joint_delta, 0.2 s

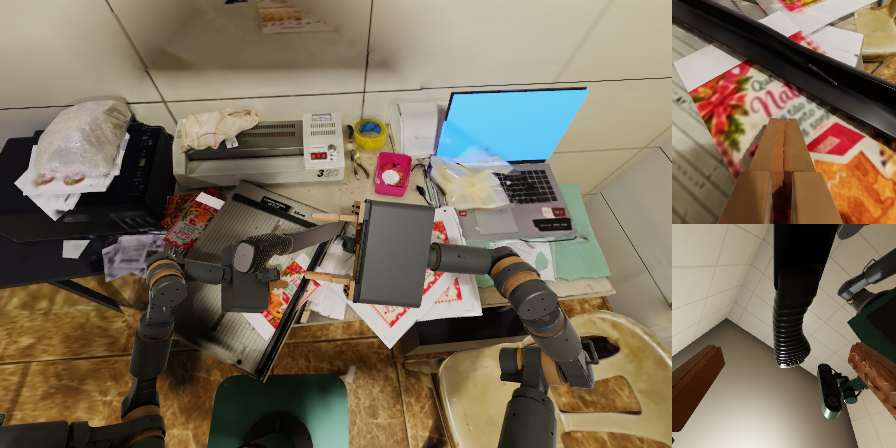R joints 149 -54 61 120 120 -40 -64, 316 -183 416, 2 98 20, -81 13 -57, 71. L joints -100 -132 135 -105 3 102 36, 385 -77 55, 11 -68 -73, -99 -16 -1, 0. Camera 137 -203 793, 49 -1 -87, -2 -100 0

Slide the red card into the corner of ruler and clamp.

R496499498505499502498501 L469509488525482492486500
